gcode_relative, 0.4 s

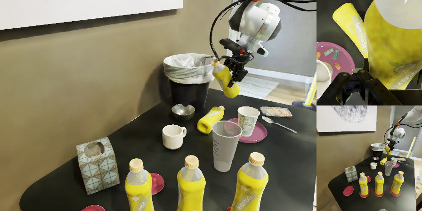R 586 -296 207, 32 23 -92, 83 -54 15, 61. Camera 219 573 564, 61 -65 -46, -75 -66 -5

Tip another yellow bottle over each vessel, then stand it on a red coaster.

G91 G1 X9.9 Y47.7 Z-0.5 A-8.8 B10.4 C8.3 S21.3
